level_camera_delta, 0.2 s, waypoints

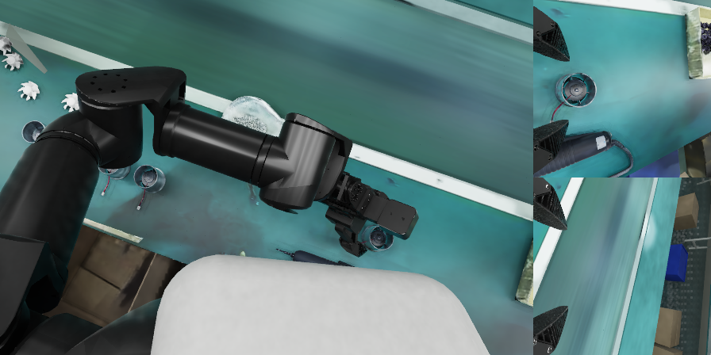R 531 626 36, -2 55 83, 100 -2 3, 92. L 222 805 29, 51 81 -29, -51 0 -86, 74. Camera 880, 0 98 18, 100 0 0

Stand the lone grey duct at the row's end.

L500500500500500500499
